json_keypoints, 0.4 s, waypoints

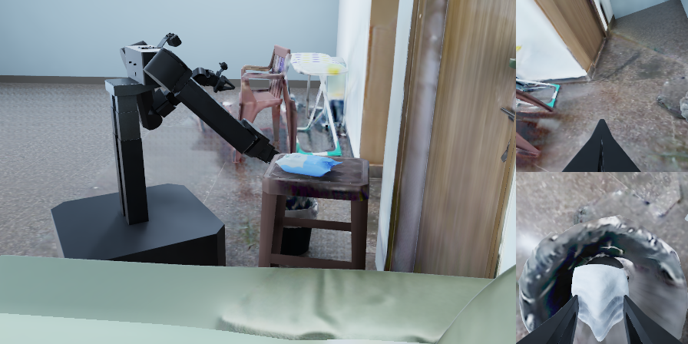R 681 -126 306, 50 6 -87, 11 -99 0, 43. L 587 273 700, 92 -13 -38, -29 -87 -39, 0. Base. Camera -388 -1828 1105, 44 83 -34, 88 -47 0
{"right": {"points": [621.7, -132.8, 410.0, 677.8, -94.7, 306.1, 684.7, -157.5, 306.0]}, "left": {"points": [476.6, 288.9, 744.9, 583.7, 264.2, 695.7, 589.4, 281.6, 703.5]}, "base": [0.0, 0.0, 0.000]}

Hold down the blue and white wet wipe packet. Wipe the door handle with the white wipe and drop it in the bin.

{"right": {"points": [621.7, -133.1, 410.0, 675.6, -73.4, 306.0, 687.1, -180.1, 306.1]}, "left": {"points": [476.8, 288.9, 744.7, 583.9, 264.3, 695.4, 589.7, 281.8, 703.3]}, "base": [0.0, -0.2, 0.000]}
